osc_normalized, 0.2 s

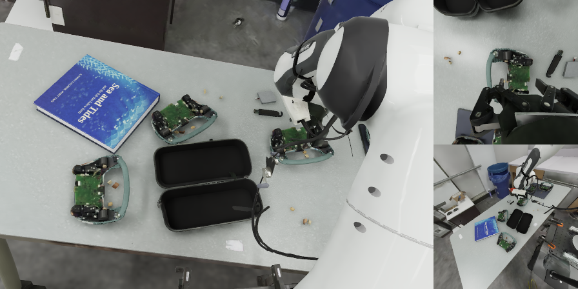R 576 -259 49, -4 0 -100, 99 13 -4, 82. Camera 10 199 888, 52 -23 -82, -13 -97 18

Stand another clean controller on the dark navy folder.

[-0.002, 0.000, -0.093, 0.000, 0.000, 0.000, -1.00]
